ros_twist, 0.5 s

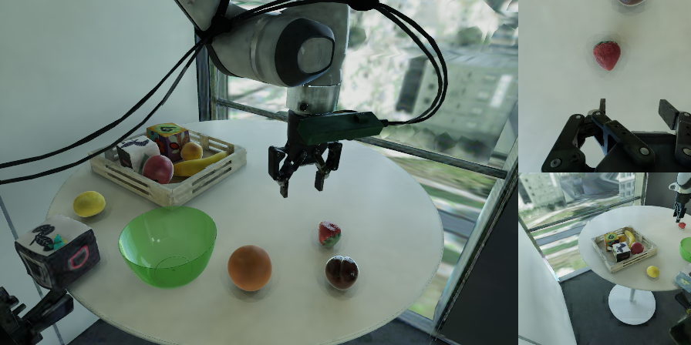R 653 -186 89, -1 -2 -100, -82 57 -1, 74. Camera 153 -404 430, 73 47 -49, 56 -83 4

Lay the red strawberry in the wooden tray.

twist: {linear: {x: -0.009, y: -0.087, z: -0.012}, angular: {x: 0.01, y: 0.00, z: -0.02}}
gripper: {position: 0.074}
